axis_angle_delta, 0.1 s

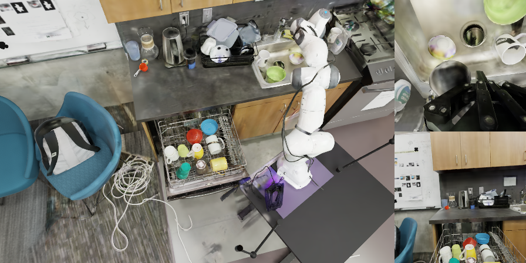R 567 -579 169, 30 -18 -94, 55 83 2, 0. Camera -90 767 1436, 36 -27 -89, -60 -80 0

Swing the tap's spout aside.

position: 0.0 -1.2 0.0; rotation: -0.83 0.54 0.16 1.0
